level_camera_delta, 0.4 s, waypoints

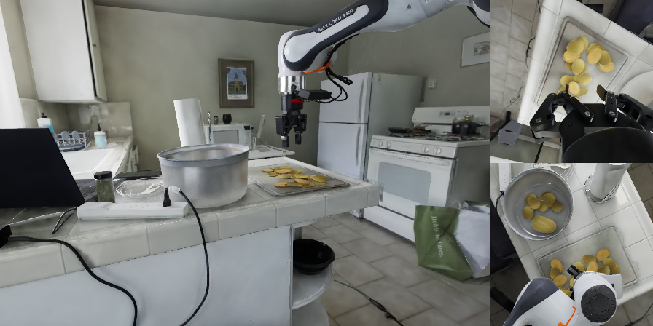R 157 119 847, 1 100 0, -72 1 -70, 69. Camera 243, -1 21 98, 100 3 0

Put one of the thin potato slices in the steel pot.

R532575473505527496501
